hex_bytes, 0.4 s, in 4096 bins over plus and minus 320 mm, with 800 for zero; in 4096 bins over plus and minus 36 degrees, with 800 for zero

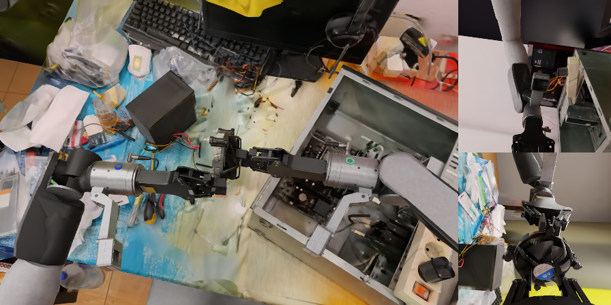R 27 563 206, -98 9 20, -9 -100 2, 31. L -16 558 153, 99 -9 -10, 8 98 -16, 13. Camera 883, 0 93 36, 100 0 0

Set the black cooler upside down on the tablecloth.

8008008008008008005E68007FC8057FF7FF7F7FFF
